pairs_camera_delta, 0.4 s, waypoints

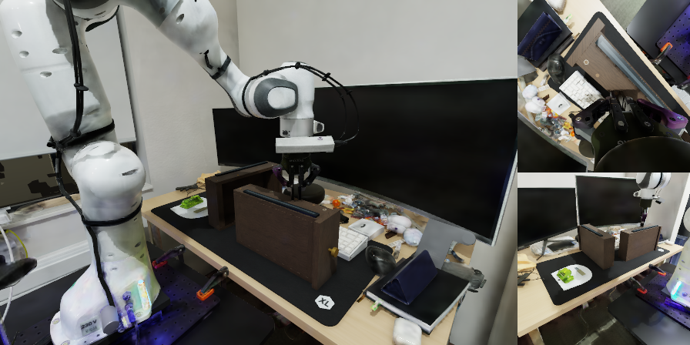R 107 64 739, 3 96 29, -100 2 3, 16. Camera 488, -3 -96 -29

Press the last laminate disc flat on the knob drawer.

position x=+0 y=-5 z=-2 rotation rx=+0.1 ry=-0.2 rz=-0.2 grip=+5
